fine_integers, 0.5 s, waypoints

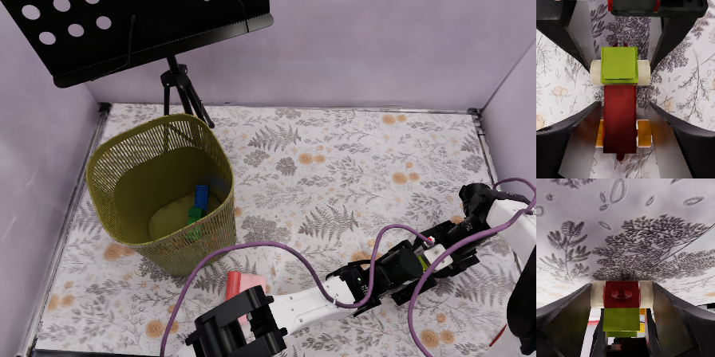R 296 -305 15, -13 23 -96, -89 -46 1, 61. L 266 -256 33, 37 -73 -57, -89 -45 0, 48. Camera 45 48 873, 48 2 -87, 3 -100 -1
29555,-30519,1502,-25470,15598,3540,6077,26586,-25568,3334,20608,-12633,10829,4796

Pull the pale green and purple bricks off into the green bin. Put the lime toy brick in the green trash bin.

29545,-30528,1490,-25487,15580,3544,2000,28327,-27878,5090,20014,-11948,11829,4708
